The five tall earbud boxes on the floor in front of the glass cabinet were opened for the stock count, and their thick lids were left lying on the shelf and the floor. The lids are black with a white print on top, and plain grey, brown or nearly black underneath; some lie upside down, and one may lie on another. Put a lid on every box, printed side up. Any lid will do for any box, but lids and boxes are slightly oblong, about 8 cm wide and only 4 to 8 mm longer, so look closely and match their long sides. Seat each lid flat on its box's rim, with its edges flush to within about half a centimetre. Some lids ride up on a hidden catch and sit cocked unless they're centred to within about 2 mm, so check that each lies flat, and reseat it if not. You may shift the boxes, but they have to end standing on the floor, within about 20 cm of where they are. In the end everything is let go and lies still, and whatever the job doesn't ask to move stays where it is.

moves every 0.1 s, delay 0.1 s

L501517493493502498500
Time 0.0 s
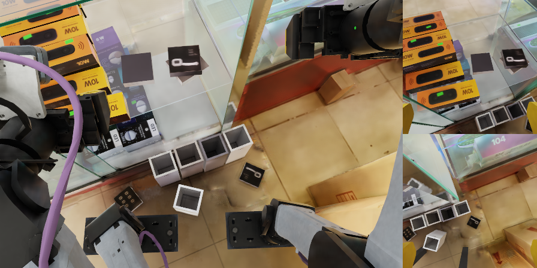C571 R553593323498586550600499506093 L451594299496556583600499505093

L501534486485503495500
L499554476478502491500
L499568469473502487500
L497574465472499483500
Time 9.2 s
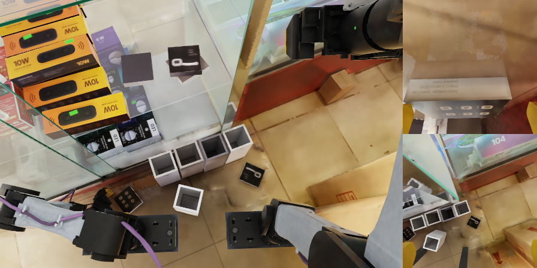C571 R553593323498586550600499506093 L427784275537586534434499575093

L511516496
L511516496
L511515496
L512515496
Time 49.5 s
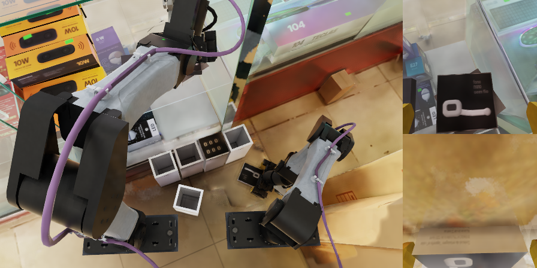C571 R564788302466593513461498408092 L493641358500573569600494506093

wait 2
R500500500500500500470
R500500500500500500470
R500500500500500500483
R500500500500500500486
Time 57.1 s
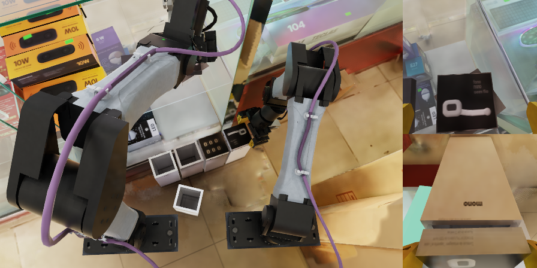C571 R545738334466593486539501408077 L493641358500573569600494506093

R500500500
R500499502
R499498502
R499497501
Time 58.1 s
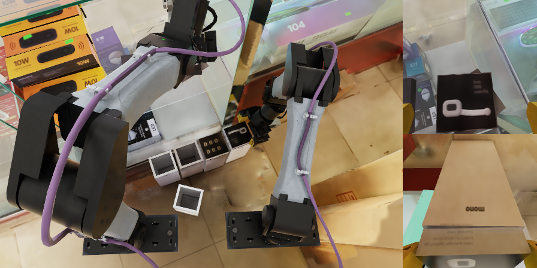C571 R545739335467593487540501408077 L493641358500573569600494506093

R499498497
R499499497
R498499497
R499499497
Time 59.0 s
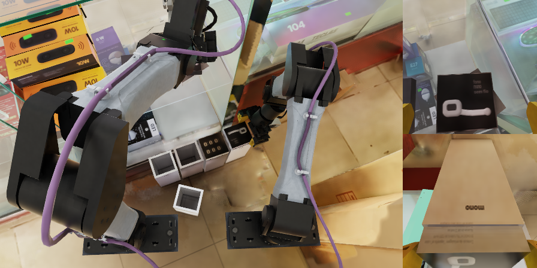C571 R545738335467593486540501408079 L493641358500573568600494506093

R500493500 L497525519494498502500
R500491502501500500500 L497522524496498502500
R501490505 L498517526497498501500
R501489506 L499515522498498501500
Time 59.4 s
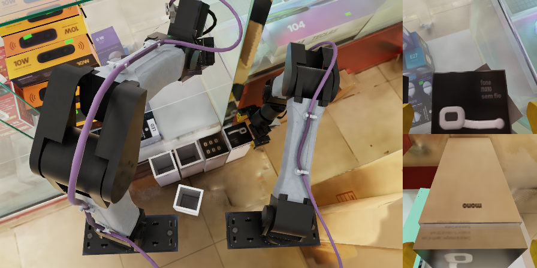C571 R545738334467593485540500408092 L492652361497579562600498508093

R501489505 L499514520498499501500
R501487505 L499512516
R501484506503500499500 L499510514499499500500
R501483505503500499500 L500507513
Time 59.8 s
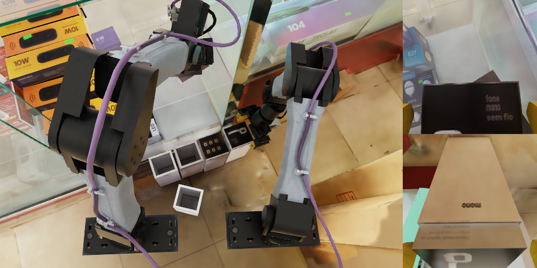C571 R545738334466593485540499408092 L492660365494582557600500509093

R501481506503500499500 L501504514500499500500
R502481509504500499500 L501503514
R502482508504500499500 L501503514
R502483506503500499500 L500502511
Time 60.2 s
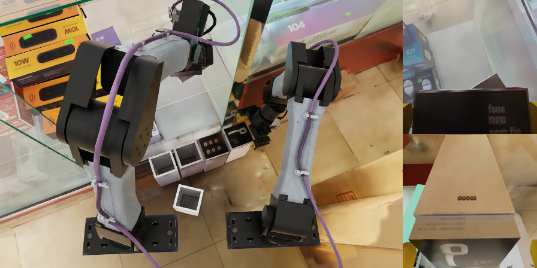C571 R545737333466593484540499408092 L492663366494583556600501509093

R502484506503500499500 L500499510
R501481507504500499500 L500497510
R502477507504501499500 L500497510
R502474507504501499500 L500497510
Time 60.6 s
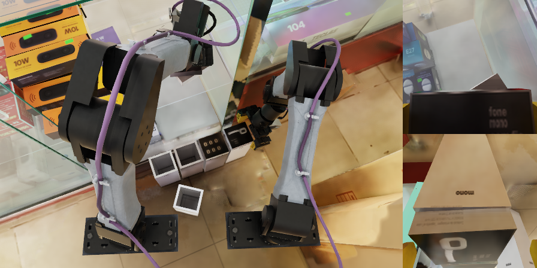C571 R545735332466593484539499408092 L492664366494583555600501509093

R502474509505501499500 L500497510
R502476509505500499500 L500497508
R502478509505500499500 L501497506
R502482509504500499500 L501497504
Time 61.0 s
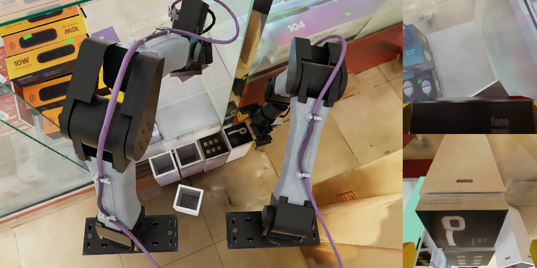C571 R545730332467593486539500408092 L491664368493583556599501510093

R502485508504500499500 L501498503
R502487507504500499500
R502487507503500499500
R502487508504500499500
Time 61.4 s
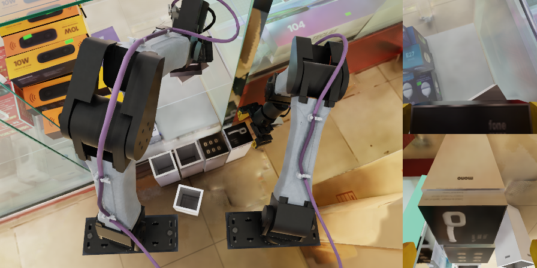C571 R545729332467593486539500408092 L491663369494582557599501510093

R502487510504500499500
R502489509504500499500
R501494506
hold
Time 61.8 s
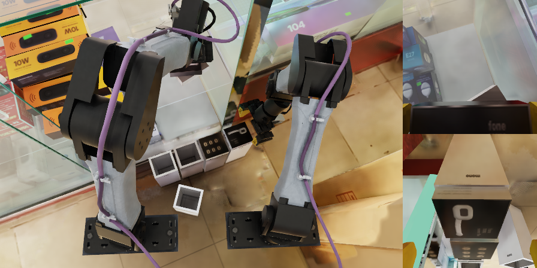C571 R545726334467594489539503408092 L491663369494582557599500510093

R500502498
R500502500
R501502502
R501502502
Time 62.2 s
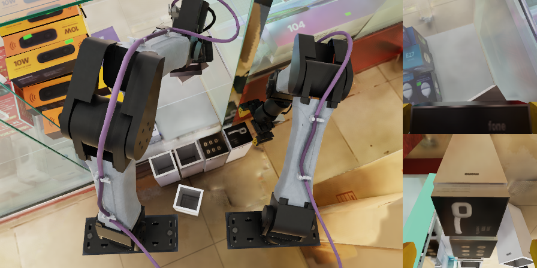C571 R545726334467594489539502408092 L491663369494582557599500510093

R501502502
R501502502
R501502502
hold
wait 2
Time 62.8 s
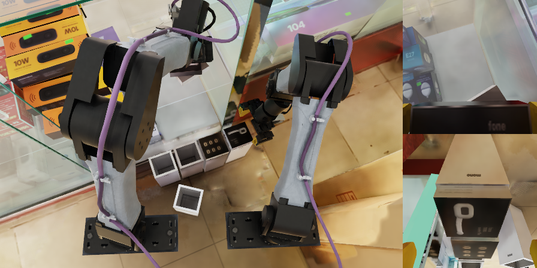C571 R545726334467594489539503408092 L491663369494582557599500510093

hold
L500501499499500500470
L500500500499500500470
L500500499499500500479
L500501498499500501479
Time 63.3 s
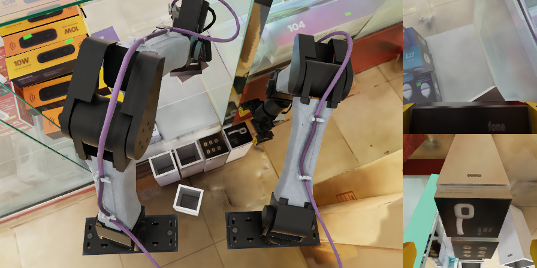C571 R545726334467594490539503408092 L492663369494582557599500510084

L499502497499500501479
L500488499502500500490
L501475500505501499490
L501470499506501498490
L501465498506501498490
L500459493506499496490
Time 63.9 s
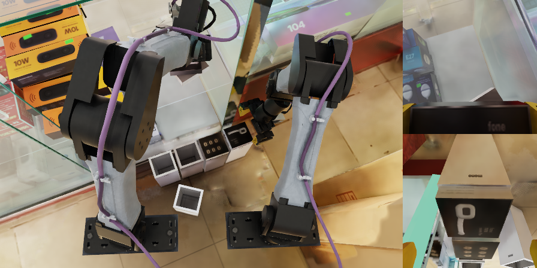C571 R545726335467594490539504408092 L492661370494581558600500510084

R500501498 L499458486505498495490
R500501498 L499471466498491491490
R500501498 L498487446490485487490
R499501498 L500504427483480485490
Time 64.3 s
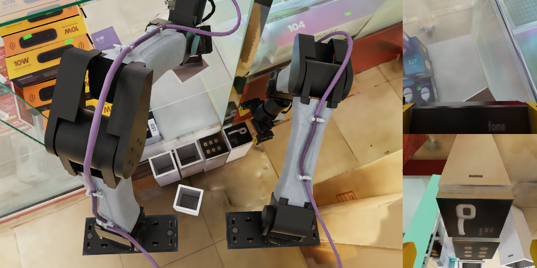C571 R545726335467594490539504408092 L491652367496579561599495513084

R499501498 L503512416479478485490
R500501498 L508516414480479487490
R500501498 L509516416482479489490
R499501498 L508520423486484494490
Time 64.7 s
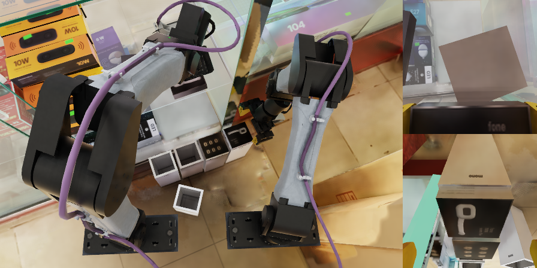C571 R545726335467594490539504408092 L492656346496589546594487533084

R500501498 L507523429489488498490
R500501498 L504538436492499507490
R500501498 L500551443495508514490
R500501498 L494557455501518520490
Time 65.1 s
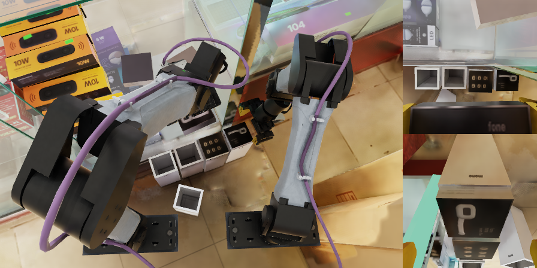C571 R545726335467594490539504408092 L496666325494594533592492539084

L491559467507525522490
L488555479510525519490
L487548486512523516490
L487539497513514509490
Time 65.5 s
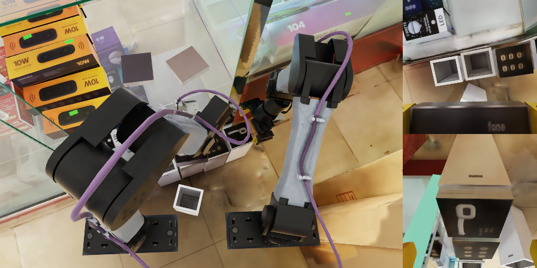C571 R545726335467594490539504408092 L494687310484593533598511516084

L487534503513508504490
L486530507513502500490
L484528508512499498490
L480525510512495496490
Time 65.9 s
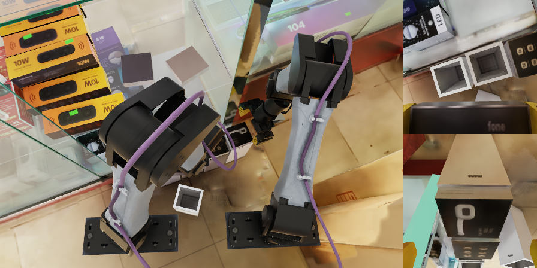C571 R545726335467594490539503408092 L490702308484591539599514507084

L479523510512492495490
L480522510513491494490
L481521510513491493490
L481519510514490492490
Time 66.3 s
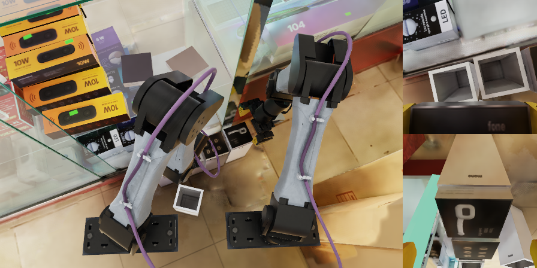C571 R545726335467594490539503408092 L483713309484589543598510516084

L481517510514490491490
L481518506512491492490
L482520503511491492490
L487517503508494495490
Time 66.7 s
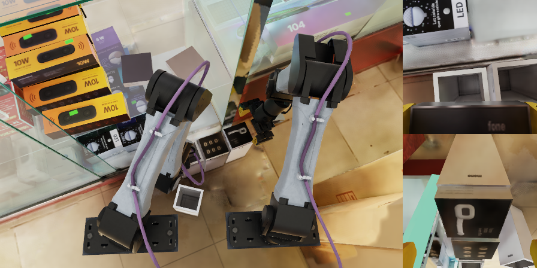C571 R545726334467594490539503408092 L475723308483586548596503528084

L491513502505496497490
L496506506504498499490
L496505506
L496506503
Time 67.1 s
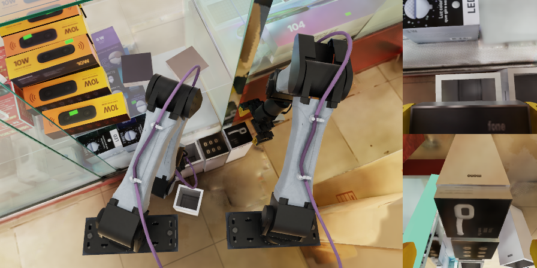C571 R545726334467594489539503408092 L471729309483584551594499533084

L494508501
L495508501
L496507502500500501490
L497504499
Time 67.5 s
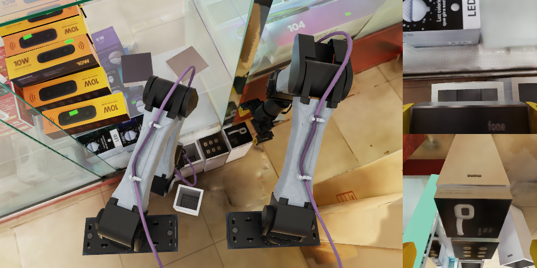C571 R545726334467594490539503408092 L470733312482584552594499534084

L498501496
L497499494
L497498494
L497498494
L497498494
L497498494
L497498493
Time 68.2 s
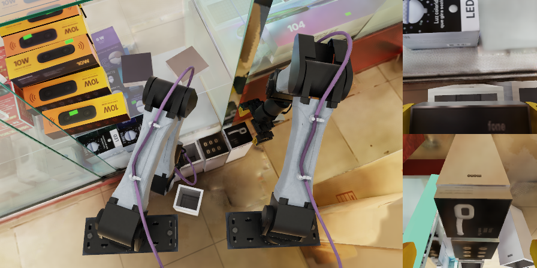C571 R545726334467594489539503408092 L470734313482583552594499534084

L497498494
L498499495
L499500498
hold
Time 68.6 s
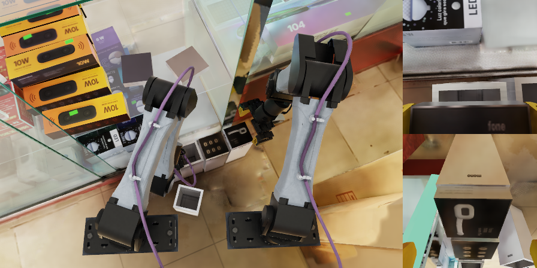C571 R545726334467594489539503408092 L470733311482584551594499534084

hold
L498503503501499501490
L496507506
L495510511
L496511517503499501490
L499508516504499501490
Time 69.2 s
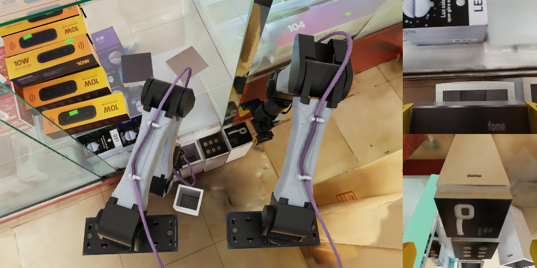C571 R545726334467594489539503408092 L468735311481584551594500535084

L500507510
L500505506
L501503508
L501502509
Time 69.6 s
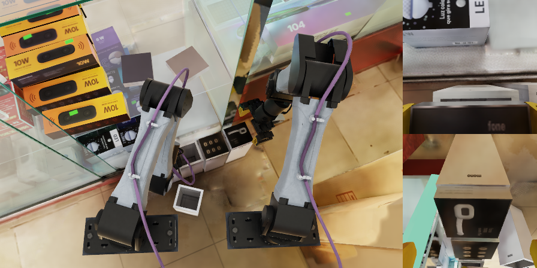C571 R545726334467594489539503408092 L468737312480584551594500535084

L501502510
L501502509
L501502509
L501502508
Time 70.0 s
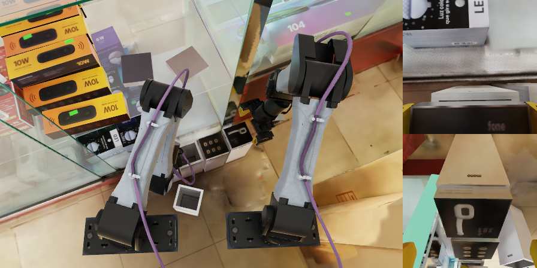C571 R545726334467594489539503408092 L468738313480583552594500535084

L501502508
L501502508
L501501508
L501502508
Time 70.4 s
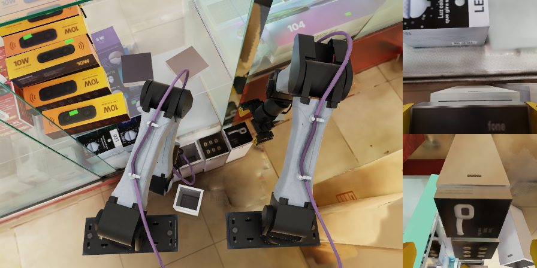C571 R545726334467594489539503408092 L468738313480583552594500535084

L500502506
L500503503
L499502500
hold
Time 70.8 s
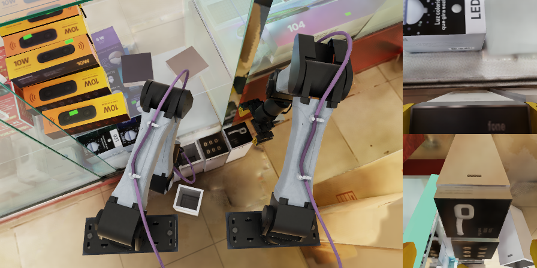C571 R545726334467594489539503408092 L468739315480582554594499535084

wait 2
L499502499
L499503499
L500503499
L500502499
L500501499
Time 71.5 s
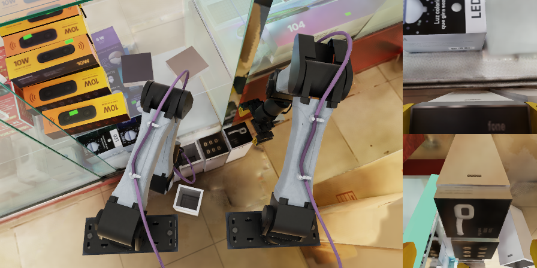C571 R545726334467594489539503408092 L468739315480582554594500535084

L500501499
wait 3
L499501499499500500514
L499501498499500500510
L500501499499500500508
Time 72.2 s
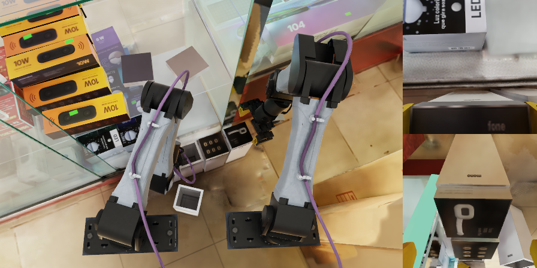C571 R545726334467594489539503408092 L468740315480582554594500535089

hold
hold
hold
R499497499497512500500 L501497502
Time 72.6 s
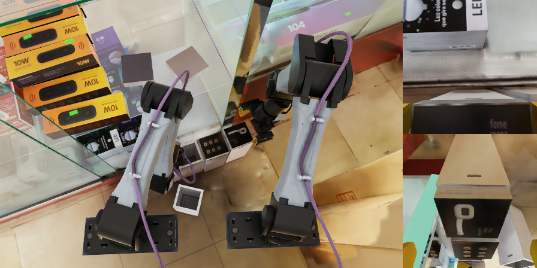C571 R545726334467594489539503408092 L468740314480582553594500535093

R499494498494523499500 L501494504
R498487494491535499500 L502492506502500499500
R497479496490542499500 L503490509503500499500
R494467498492545499500 L503489509503500499500
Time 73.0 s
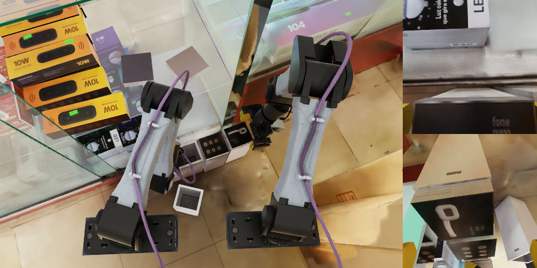C571 R544727328467593486521493402092 L468740314480583552594501535093

R492455504496547499500 L503488509503500499500
R484445501501539501500 L503485508503500499500
R476441495503532502500 L503483508503500499500
R468442490508515504500 L503482508503500499500
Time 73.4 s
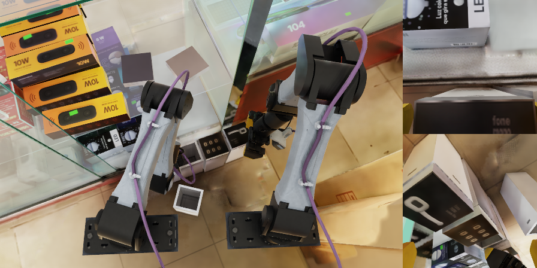C571 R542717320466593490481483403092 L468740314480583552594501535093

R462444488512500504500 L503483508503500499500
R459447489517485504500 L502484506
R457450489520475504500 L502484505
R458454493521466503500 L504485504501502499500
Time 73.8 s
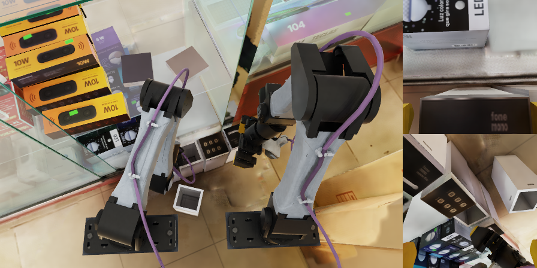C571 R531702310466594496484489402092 L468738313480583552594501535093

R459457495522461502500 L506487502500504498500
R462461498522458501500 L513485495495514495500
R465464495520457499500 L520483488490523493500
R469467495518457497500 L527475478486531486500
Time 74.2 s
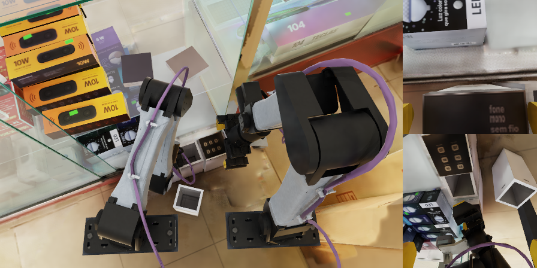C571 R518690308465594502523511403092 L469736312483585550595501530093

R472469496518457496500 L533470471483535481500
R474469501519457495500 L538468466483531472500
R474467508521456495500 L542468462483527466500
R474465516522456496500 L544468457482518459500
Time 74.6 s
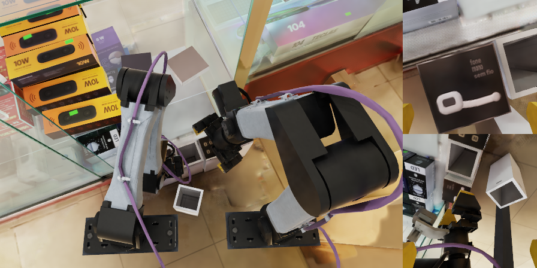C571 R509684304466594500563523425092 L474728303507593537599490507093

R475465518522457496500 L544466452480512454500
R478471517519457495500 L544463452479504452500
R480476514516456494500 L543459453478499450500
R479474517517454494500 L540459456478495454500
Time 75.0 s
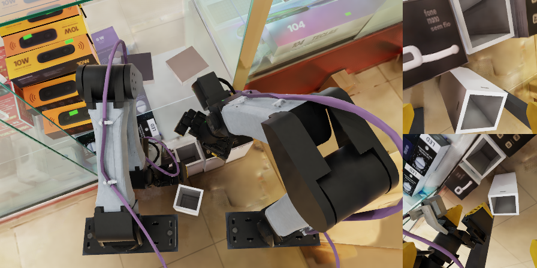C571 R501678307469595503588530463092 L481722293542589519589456508093

R478472520518453494500 L536459460478492457500
R476471523519451495500 L526466476485492468500
R475469525519450495500 L517473492493493477500
R475469527519450496500 L511480501498496484500
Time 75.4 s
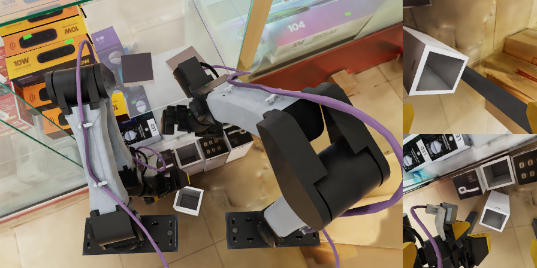C571 R494671313471596505595529510092 L487716282566574509570434527093

R475470528518451497500 L510483504501498488500
R475472529517451498500 L509485504502500490500
R474473530516450499500 L509485503502500491500
R471475532516449501500 L508486504502500491500
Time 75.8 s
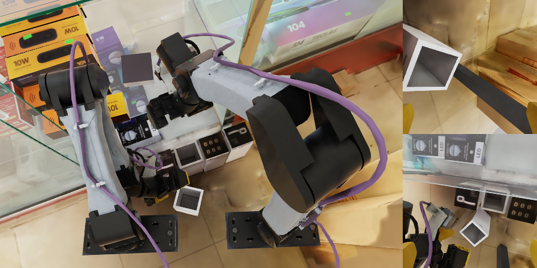C571 R486664322470595507580521556092 L488715282569572509567432530093

R470477534515449504500 L508486505502499491500
R470481535514449508500 L507488505502499492500
R470484536512449511500 L505490504502499494500
R474485538512453512500 L504494502501500496500
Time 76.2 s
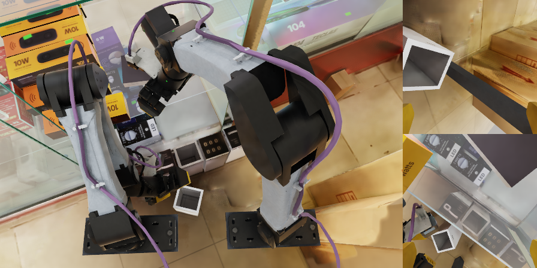C571 R477660334466594505545511589092 L489712282573568509563428529093

R475485538512455513500 L502497501
R476483534512460513500
R477483532512464513500
R481482527510473511500
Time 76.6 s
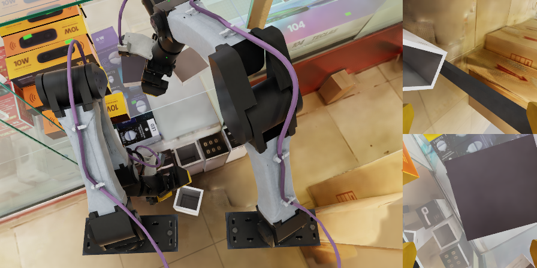C571 R471660349458591501506502600092 L490711283575565510561426529093

R484483524508482510500
R489484513504489508500
R492486505502493507500
R494487499500496506500
